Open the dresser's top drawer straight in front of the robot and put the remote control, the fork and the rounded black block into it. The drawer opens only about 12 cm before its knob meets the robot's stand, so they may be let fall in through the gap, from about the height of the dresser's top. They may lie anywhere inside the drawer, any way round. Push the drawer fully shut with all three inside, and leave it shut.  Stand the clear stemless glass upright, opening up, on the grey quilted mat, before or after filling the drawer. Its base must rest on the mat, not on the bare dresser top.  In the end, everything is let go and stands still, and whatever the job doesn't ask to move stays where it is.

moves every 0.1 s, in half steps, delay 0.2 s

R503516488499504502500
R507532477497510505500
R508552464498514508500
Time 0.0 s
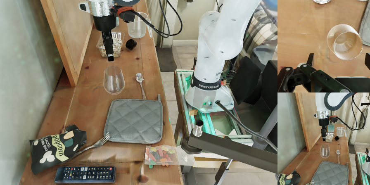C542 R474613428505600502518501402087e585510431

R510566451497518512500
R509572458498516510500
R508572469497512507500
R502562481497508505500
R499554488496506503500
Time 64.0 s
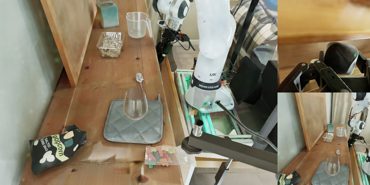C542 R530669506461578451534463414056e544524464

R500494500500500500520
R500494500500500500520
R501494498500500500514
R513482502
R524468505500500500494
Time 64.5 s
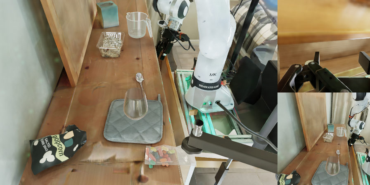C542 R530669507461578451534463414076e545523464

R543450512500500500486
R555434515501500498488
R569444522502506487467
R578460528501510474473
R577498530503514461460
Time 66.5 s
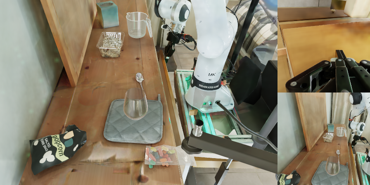C542 R540679514469585457515459410000e540530471

R404530501499518544500
R411532500497518543500
R423534499496514536500
R432536499495512529500
R444534498496508522500
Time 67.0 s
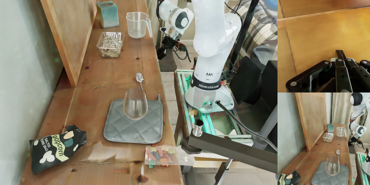C542 R523681515442573463514464408000e542533476

R453532497497506516500
R461528497498504510500
R467524495
R471520495
R472518493
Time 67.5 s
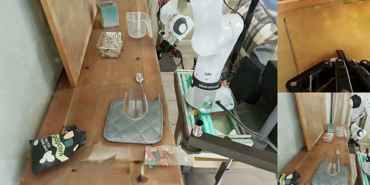C542 R515684515431564466513465407000e542537481

R466518493
R461518493
R461518493
R461518493
R461518493
R461518493
R461518493
R461518493
R461518493
R461518493
R478510494497500501514
R497502496497500501507
R523490498498498499516
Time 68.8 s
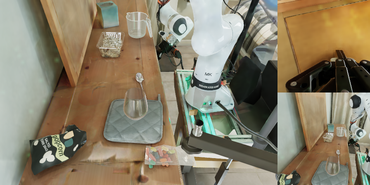C542 R515684515431564466513465407001e542537482

R547480500499498497508
R574466498500494491528
R591454495501492485520
R595442487503490475540
R590434478505490467534
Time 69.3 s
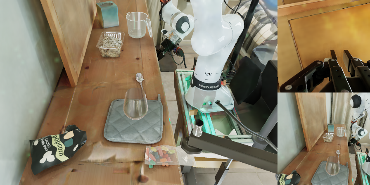C542 R521682517432565466514465407023e544536481

R578438475505490462540
R564442473506490463535
R546456473506492469535
R538470476504494473527
R526486477502498481518
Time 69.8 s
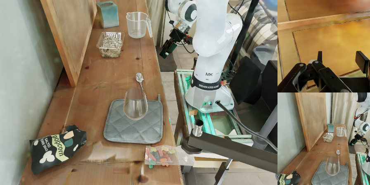C542 R537671518446576463515466407065e551526473

R518496480501500485510
R513504482501500489500
R511506485501500489500
R510508487501500489500
R510506489501500489500
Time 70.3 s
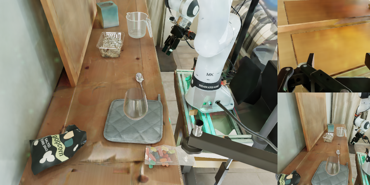C542 R539667517451579463516467407087e555521467

R505504489500502491500
R502500492
R502498496
hold
hold
